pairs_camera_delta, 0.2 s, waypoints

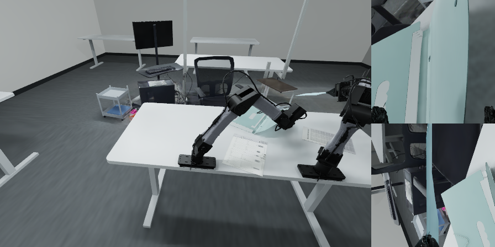R 820 -178 1028, -18 -13 97, 7 99 14, 1. L 582 -35 1084, 35 -18 92, 63 77 -9, 51. Camera 715, 0 -83 -55

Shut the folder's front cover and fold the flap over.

R: position x=+0 y=+0 z=+0 grip=-1 | L: position x=+19 y=+11 z=+33 rotation rx=+1.4 ry=-1.3 rz=+4.0 grip=-1
